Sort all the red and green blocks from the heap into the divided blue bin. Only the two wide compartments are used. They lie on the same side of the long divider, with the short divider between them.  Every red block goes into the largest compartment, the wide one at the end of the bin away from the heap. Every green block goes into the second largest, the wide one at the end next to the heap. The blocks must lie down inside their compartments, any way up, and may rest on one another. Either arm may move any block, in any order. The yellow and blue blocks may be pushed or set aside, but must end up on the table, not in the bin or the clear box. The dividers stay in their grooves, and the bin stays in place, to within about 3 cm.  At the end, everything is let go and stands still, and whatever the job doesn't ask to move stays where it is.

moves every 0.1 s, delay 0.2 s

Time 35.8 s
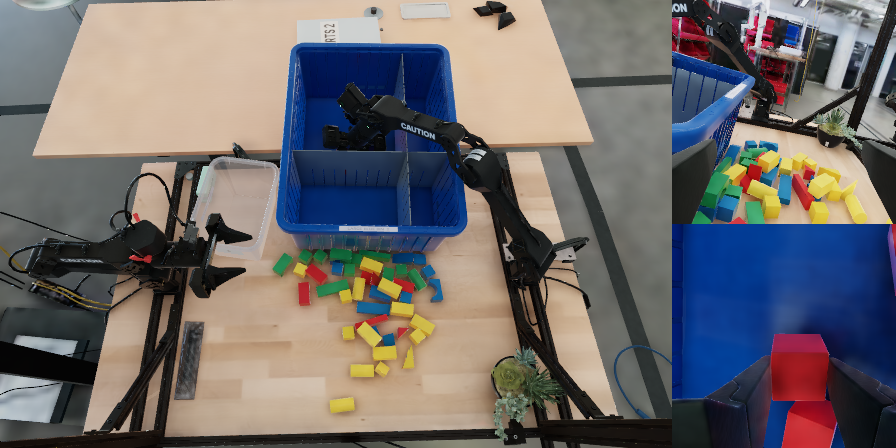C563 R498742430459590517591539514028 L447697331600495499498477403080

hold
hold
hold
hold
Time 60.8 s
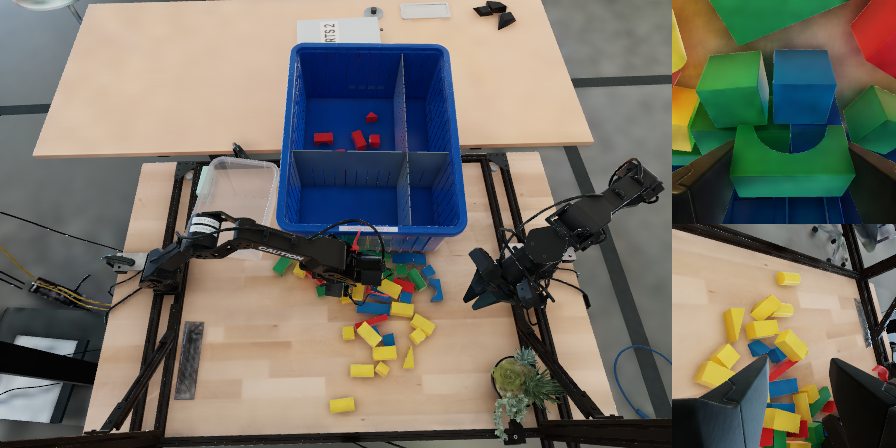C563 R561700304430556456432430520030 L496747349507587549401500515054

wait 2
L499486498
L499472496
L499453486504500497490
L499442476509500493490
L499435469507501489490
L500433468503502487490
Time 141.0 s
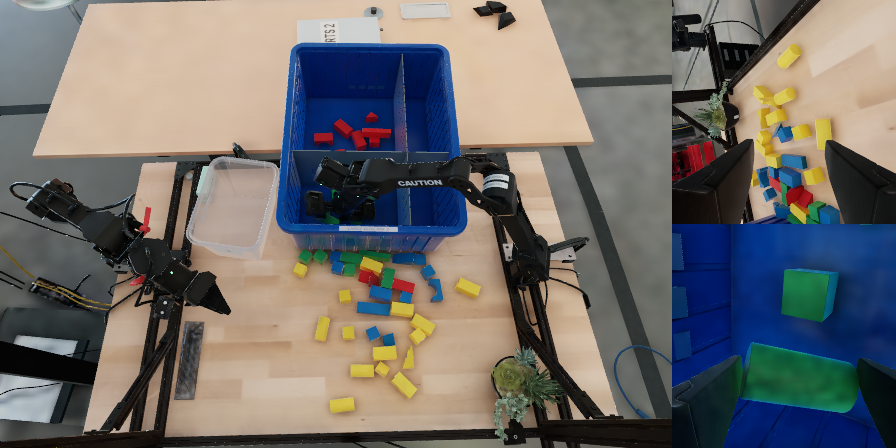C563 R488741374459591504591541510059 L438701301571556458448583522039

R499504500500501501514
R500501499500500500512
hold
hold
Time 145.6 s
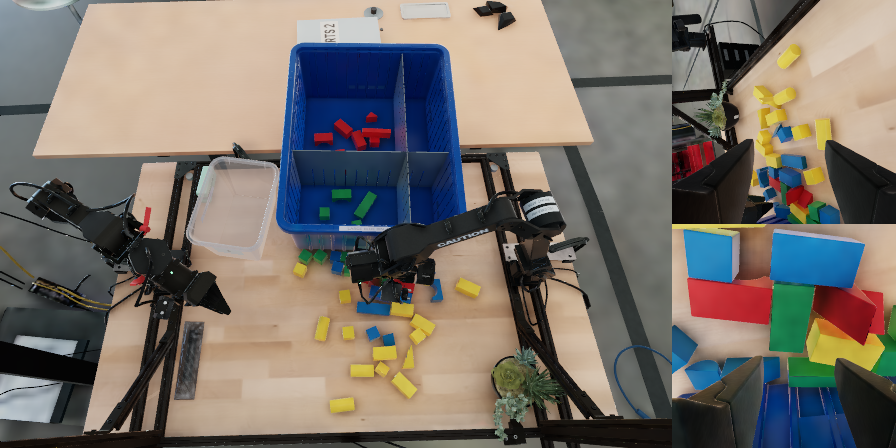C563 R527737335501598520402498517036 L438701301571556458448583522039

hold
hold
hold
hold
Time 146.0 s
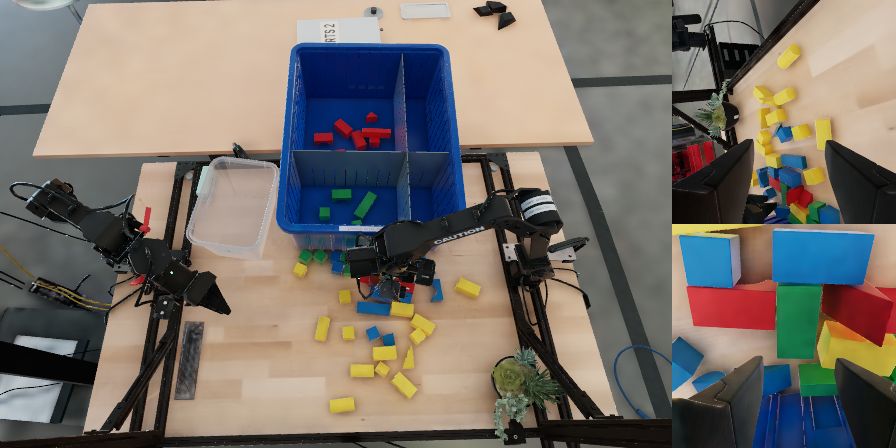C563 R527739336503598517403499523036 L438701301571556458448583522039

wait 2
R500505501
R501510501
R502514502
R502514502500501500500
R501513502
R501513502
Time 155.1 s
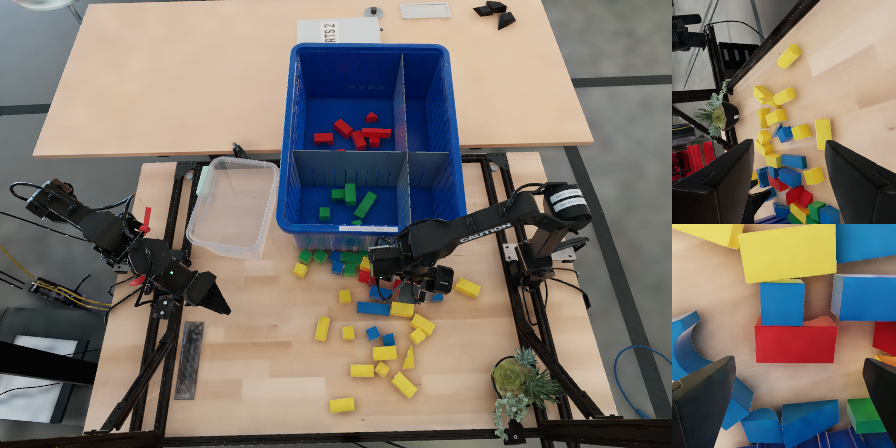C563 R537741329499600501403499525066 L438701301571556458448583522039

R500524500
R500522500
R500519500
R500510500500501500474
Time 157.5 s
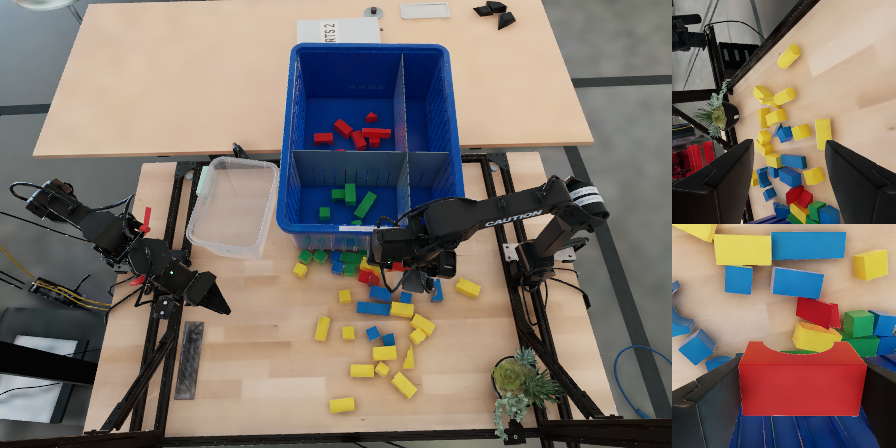C563 R528712330480598506404479517055 L438701301571556458448583522039

R484465537484542512490
R485475539483543510490
R486485543483544508490
R487488547484544508490
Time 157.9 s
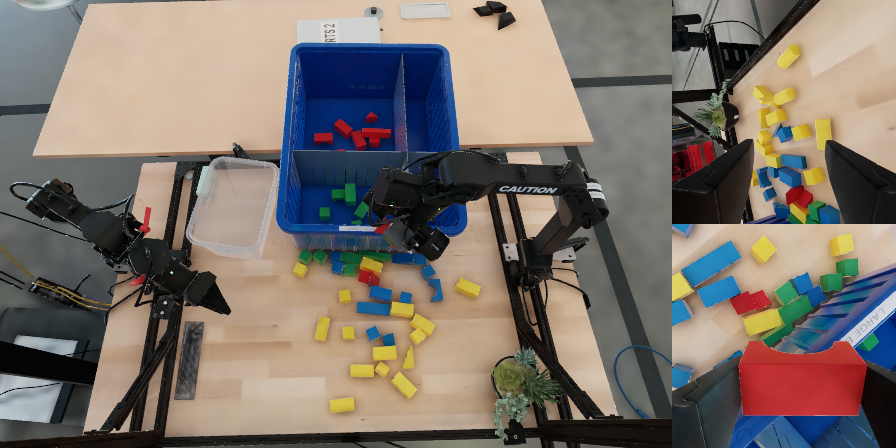C563 R521694343464593504432471567055 L438701301571556458448583522039

R487492550484544509490
R487494551484544510490
R487497553484543510490
R487498556484543511490
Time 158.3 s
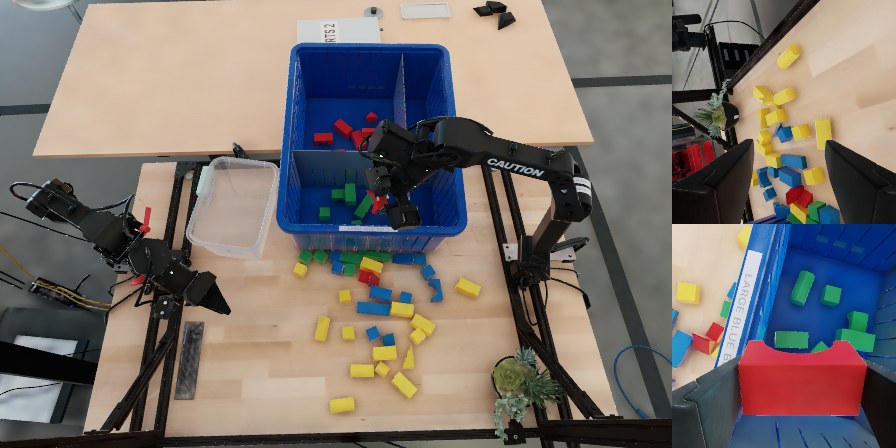C563 R515690360458590508480483596055 L438701301571556458448583522039

R486500559484543513490
R485501562485543514490
R485505566485542515490
R484509569485541515490
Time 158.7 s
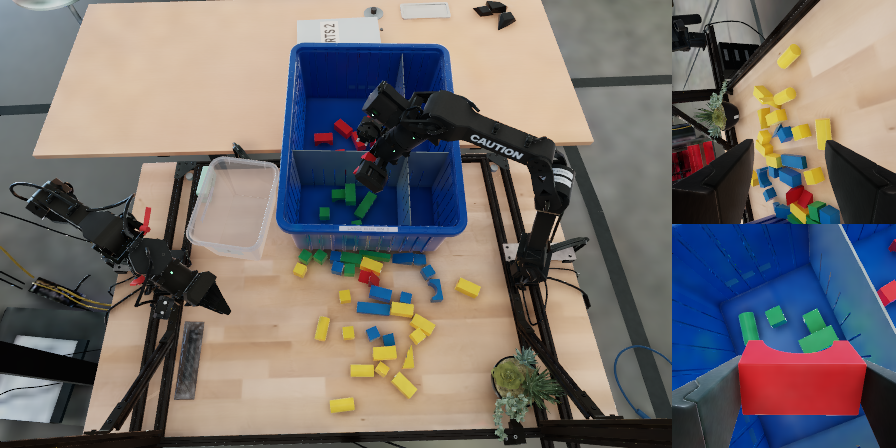C563 R509690385451586518547509588055 L438701301571556458448583522039

R484524565483538512490
R485536558482535510490
R490550548483528504490
R494558540484522500490
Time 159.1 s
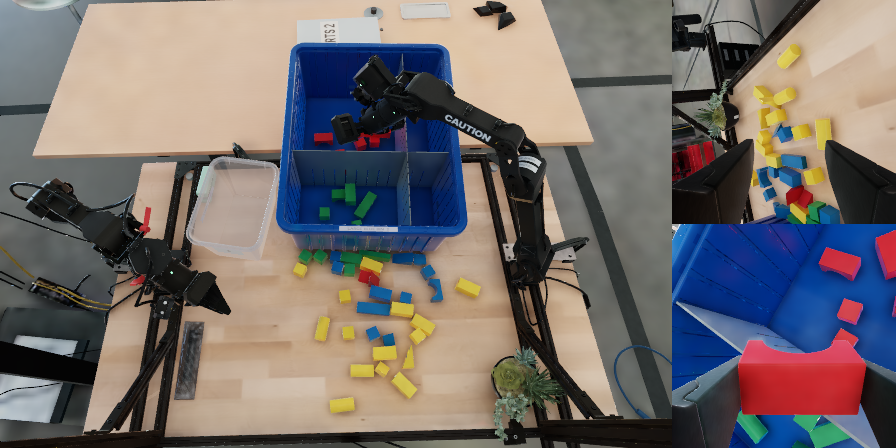C563 R502697412450582528582535544055 L438701301571556458448583522039

R501562532486514498490
R506564526486511497490
R505557517489506498490
R500546511494503499490
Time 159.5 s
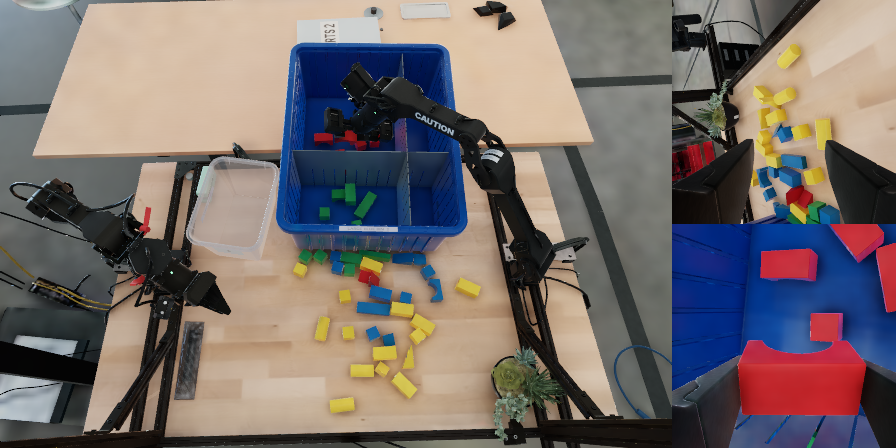C563 R500718425458587524591540513055 L438701301571556458448583522039

R496532505
R496524503
R498512502500501500514
R499504501500501500514
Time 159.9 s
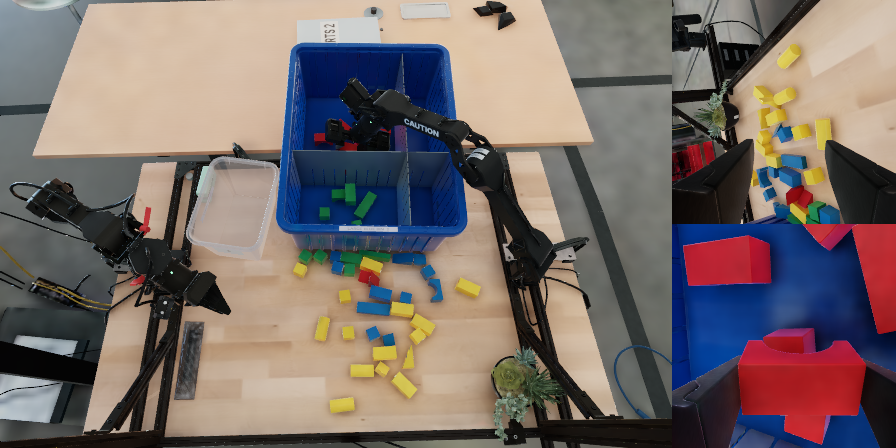C563 R501738430461591517592539504055 L438701301571556458448583522039

R500499500500500500511
hold
hold
hold
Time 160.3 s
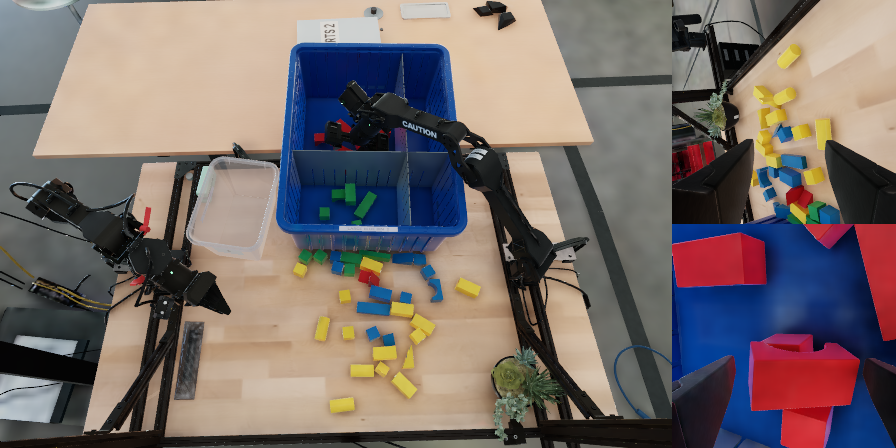C563 R500740430461591517592539504067 L438701301571556458448583522039

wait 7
R506488497
R511476495
R506459491504497501460
R498450487508495502460
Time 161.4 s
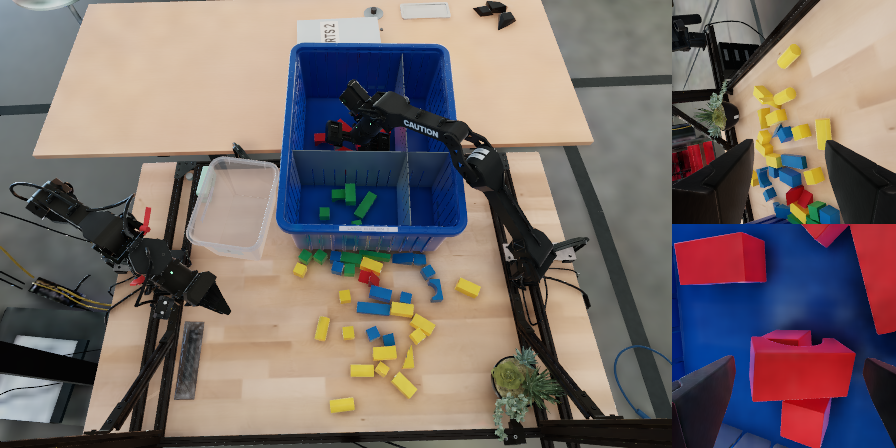C563 R502737430461591517592538504067 L438701301571556458448583522039

R491440479513490503460
R488435473515486504465
R494439462518479501477
R500444455520475497494
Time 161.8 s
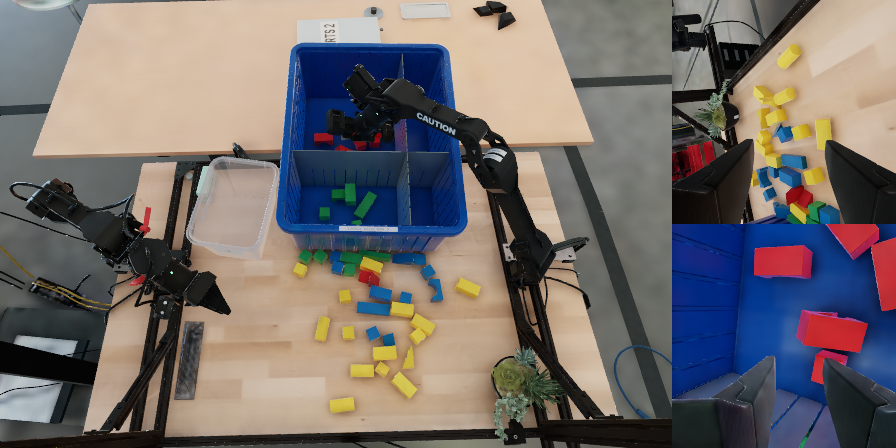C563 R501716424456586524590541518015 L438701301571556458448583522039

R505459443521469491500
R507468436522465486500
R509484430520462483500
R509491429519462482500
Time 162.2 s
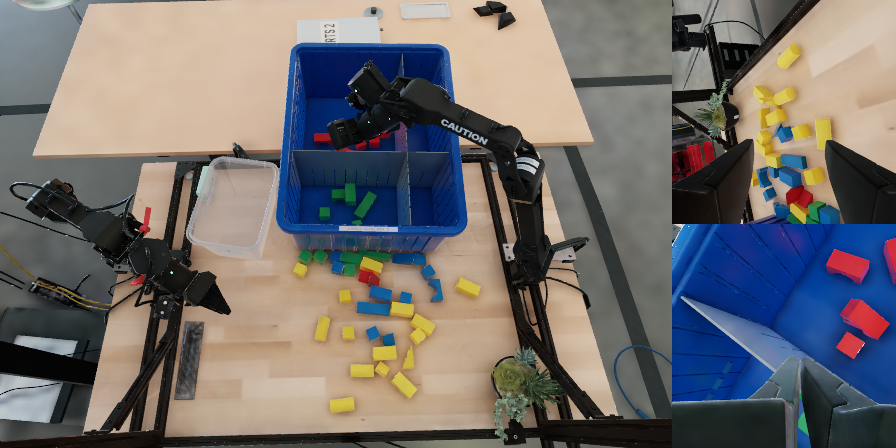C563 R501695404450582528576526560000 L438701301571556458448583522039

R510497432518461482500
R509499436519460483500
R508502442519459484500
R508503445519459484500
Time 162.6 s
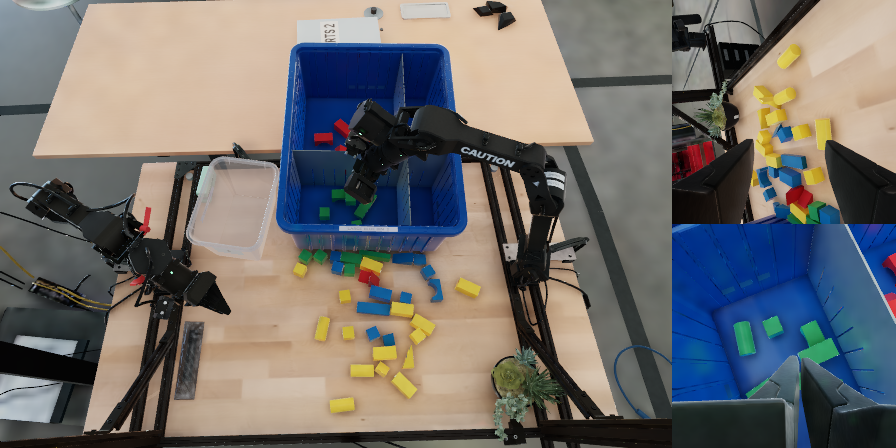C563 R504691379454585525541495591000 L438701301571556458448583522039

R508506450520459484500
R508508452520459484500
R507512458521460484500
R507516463522460483500
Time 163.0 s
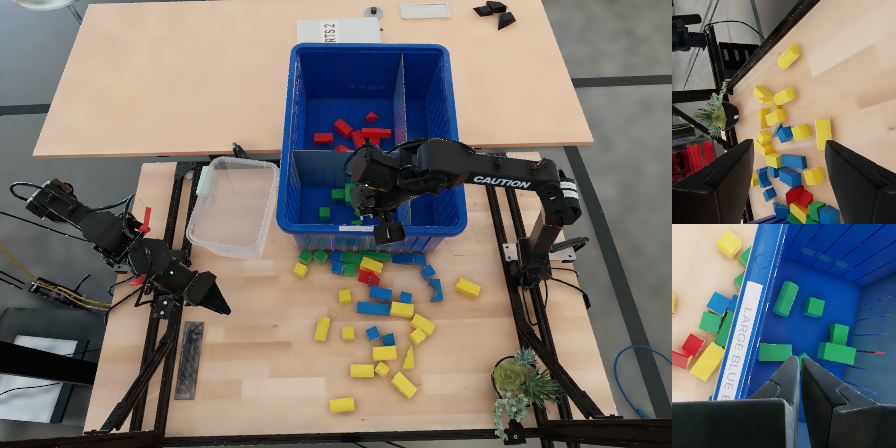C563 R509692354459589522473465589000 L438701301571556458448583522039

R508522470523461481500
R509525474523462480500
R511538480521466476500
R513550484520468473500
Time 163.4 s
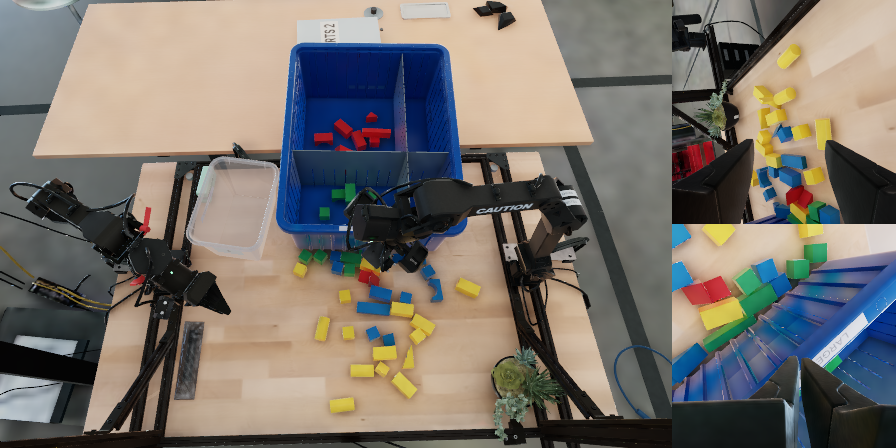C563 R512697341465590528428455553000 L438701301571556458448583522039

R516562495513481473500
R518570503508492475500
R517564509501504482500
R515555510496510487500
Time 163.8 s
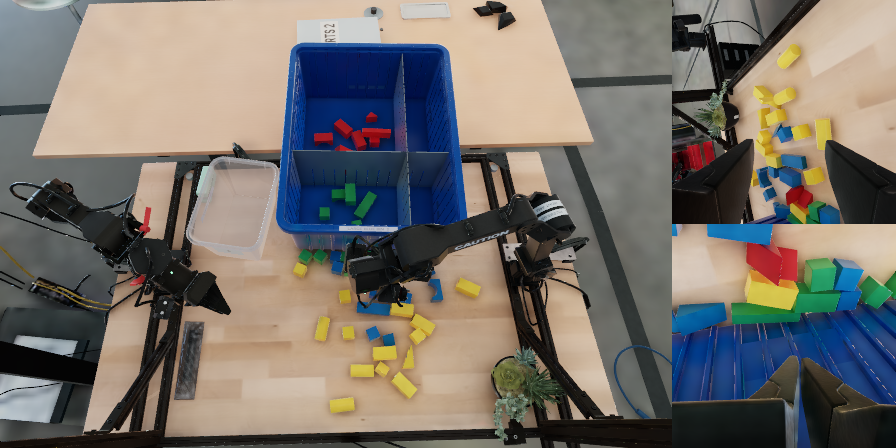C563 R518720335486590541402482506000 L438701301571556458448583522039

R510540509495512493500
R508530507495513496500
R504515503497507499500
R501506501
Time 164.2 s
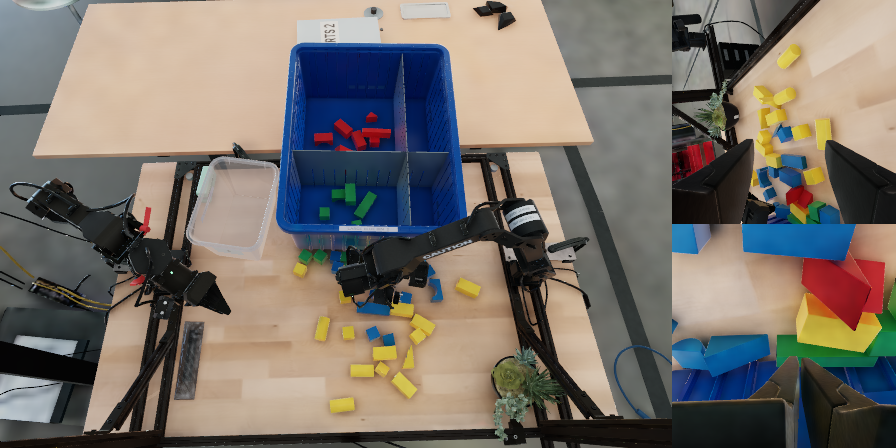C563 R524739339506592538402498519000 L438701301571556458448583522039

hold
hold
hold
R501507502
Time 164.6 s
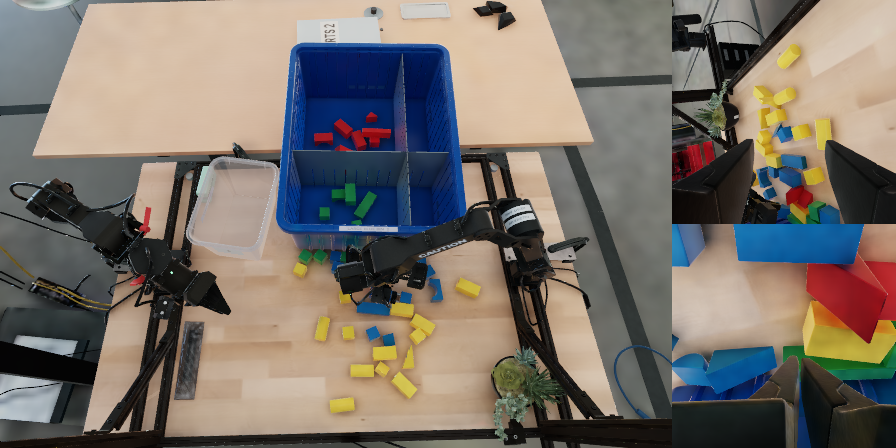C563 R524742340508593536403499523000 L438701301571556458448583522039

R503516504
R502521503
R501521502
R500519501
R500518501
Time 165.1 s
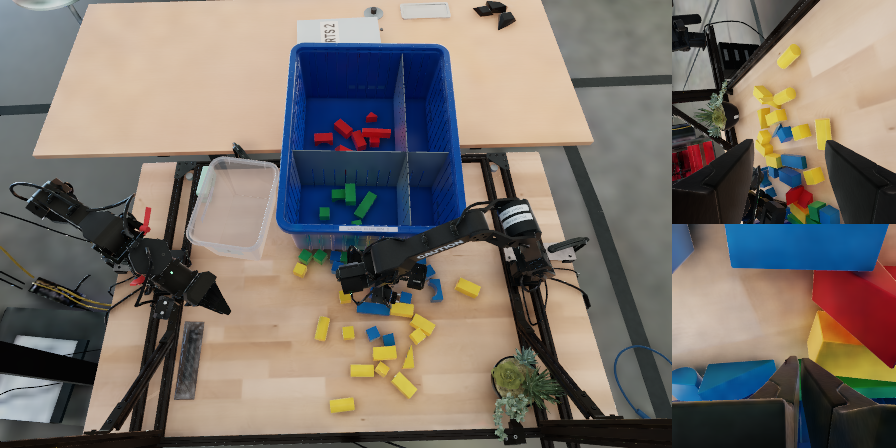C563 R525748341508593536403499524000 L438701301571556458448583522039

R498511497
R496503492
R494500490
R495500489
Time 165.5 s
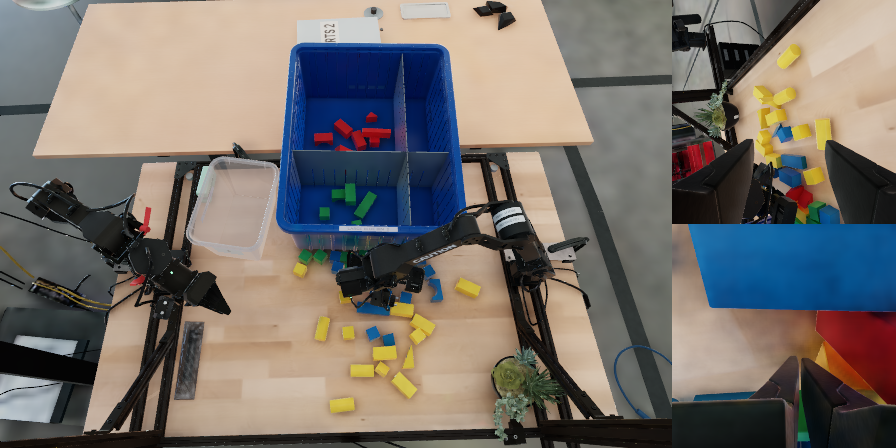C563 R525753340507593536403499523000 L438701301571556458448583522039

R496487490
R498474491
R498469491500500500540
R498471490500500500540
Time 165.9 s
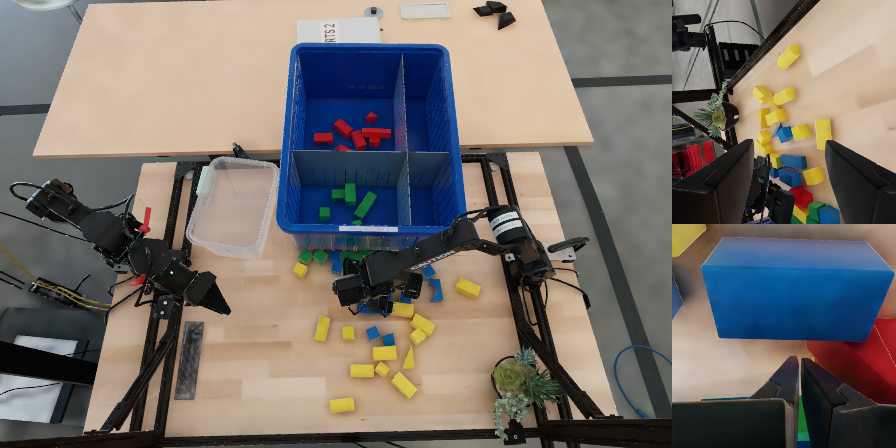C563 R523752337507593536403499523000 L438701301571556458448583522039

R498484493500500500531
R500495498500500500511
hold
hold
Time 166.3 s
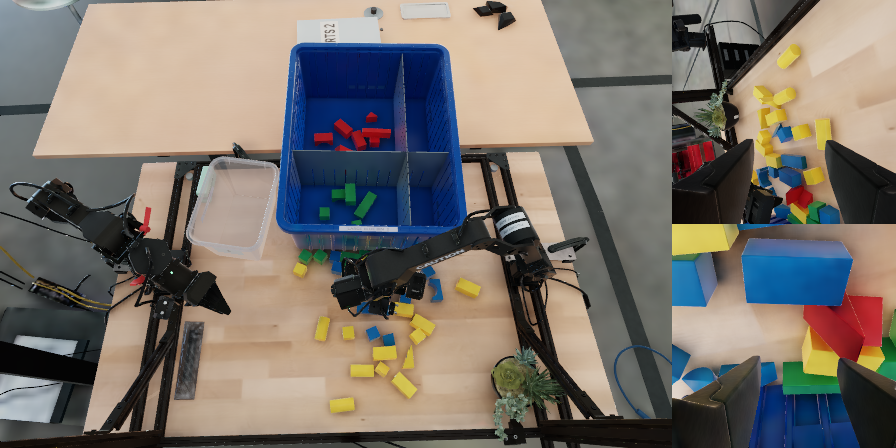C563 R523741333508593537403499523039 L438701301571556458448583522039

hold
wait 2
R489499501499504500494
R477497502498508500494
R474496502497509501500
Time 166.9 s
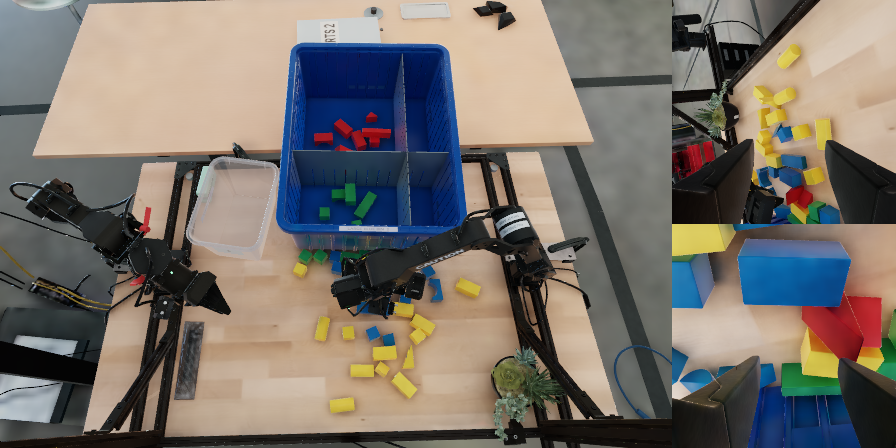C563 R522741333508593536403499523039 L438701301571556458448583522039

R477497502497508501500
R487499501499504501500
R496500500
hold
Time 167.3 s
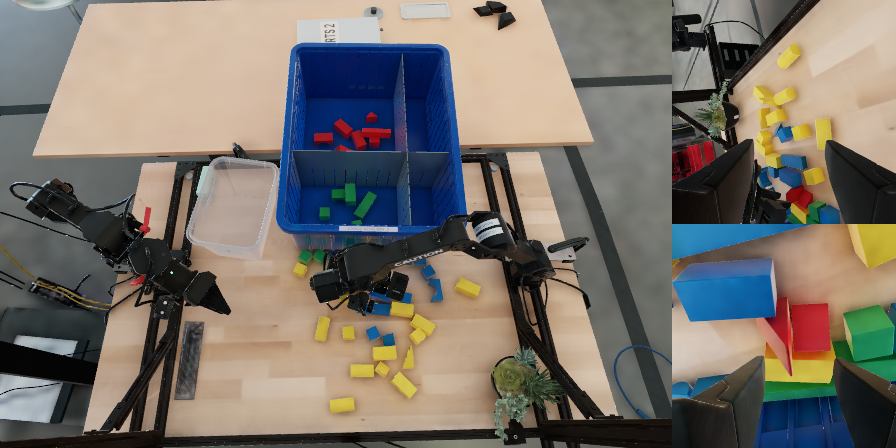C563 R513740334511594532406499534035 L438701301571556458448583522039

hold
hold
hold
R496499501497493501466
R491498501495487501466
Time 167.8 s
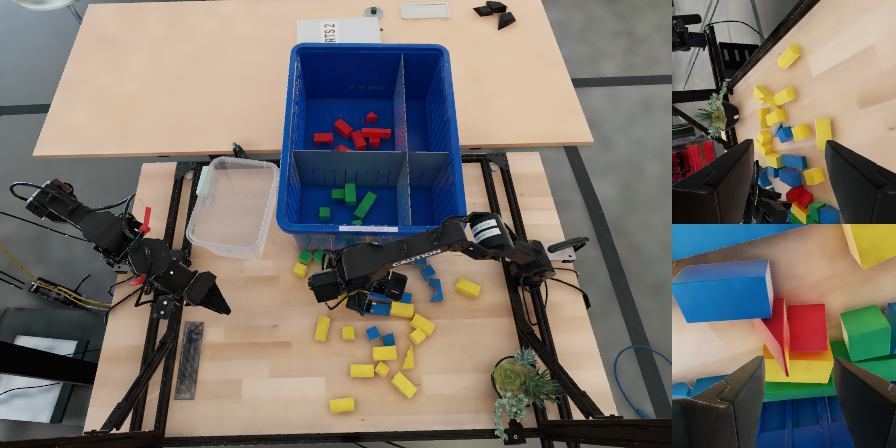C563 R513740334511594532406499534035 L438701301571556458448583522039

R486498502494476502479
R483499501493470503500
R487502501495469501500
R491505501496471500500
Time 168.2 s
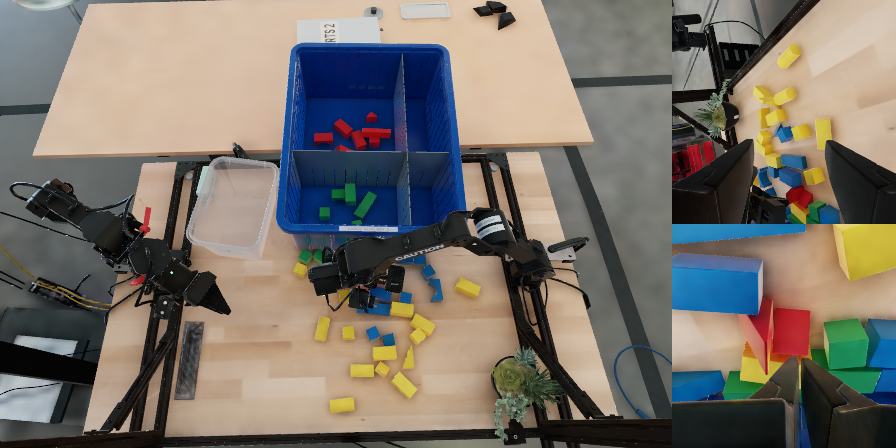C563 R509740334503596527401499513000 L438701301571556458448583522039

R496505500498478499500
R497505500499483500500
R499502500499492500500
R500501500500497500500
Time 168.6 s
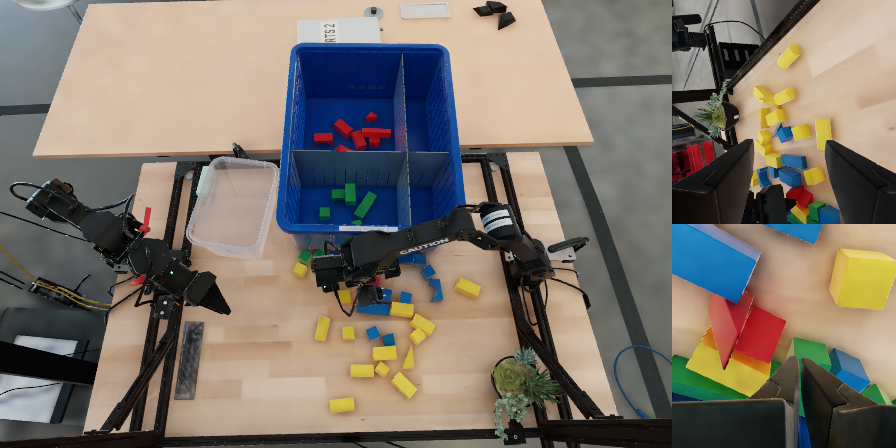C563 R506742334494598521403499476000 L438701301571556458448583522039

hold
hold
hold
hold
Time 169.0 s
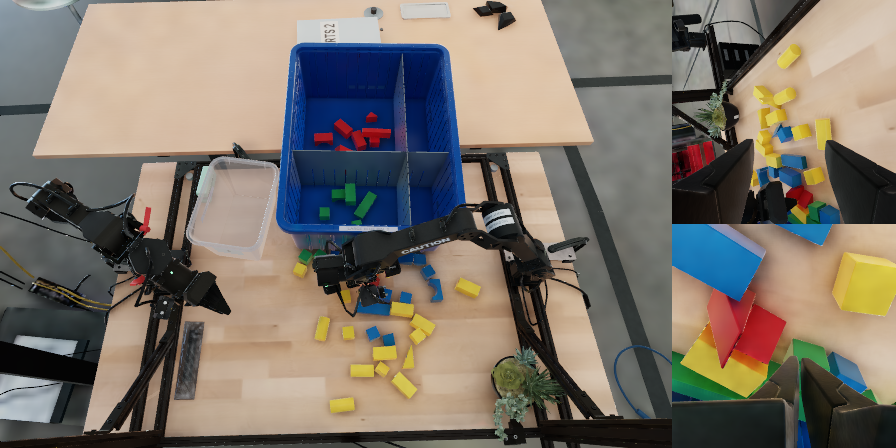C563 R506742334493598520404499471000 L438701301571556458448583522039

R497508501
R495515502
R497520502
R498521502
R500521502
R500519501
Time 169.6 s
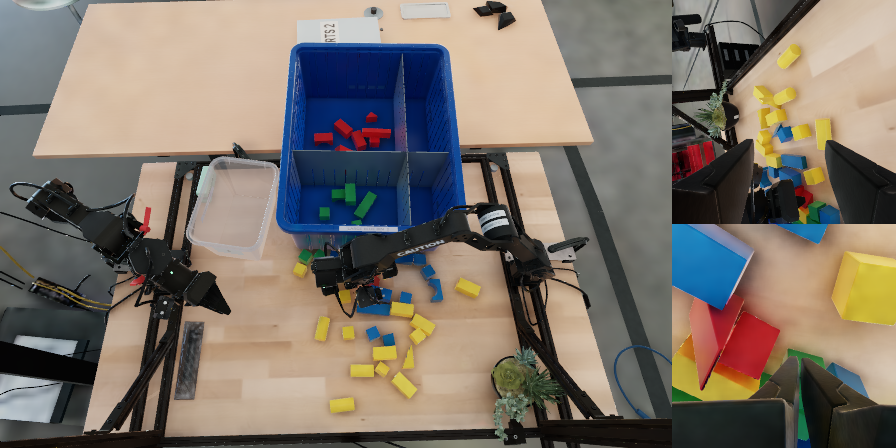C563 R505748335493598520404499472000 L438701301571556458448583522039

R506511502
R512504505
R516501506
R517500507
